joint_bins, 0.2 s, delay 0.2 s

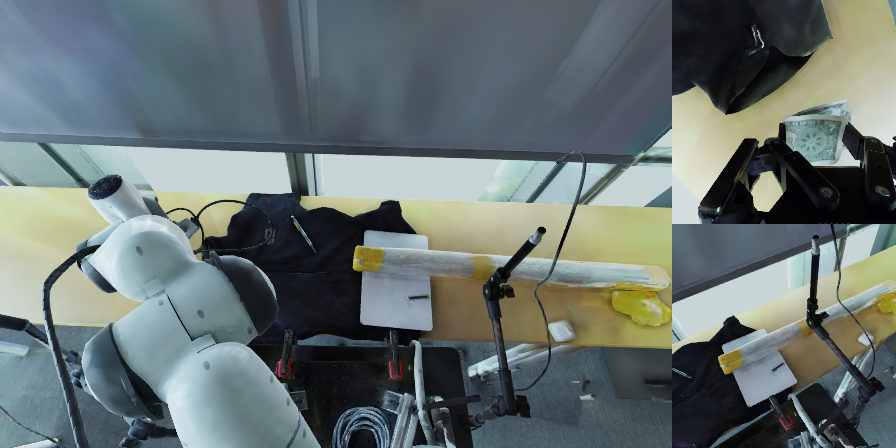R joints 37 57 6 -78 -8 135 -14, 539 492 104, 1 0 -100, -87 49 -1, 63. Camera 145 13 1029, 50 3 -87, 6 -100 0

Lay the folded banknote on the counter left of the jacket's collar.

129 137 128 136 128 129 128 134
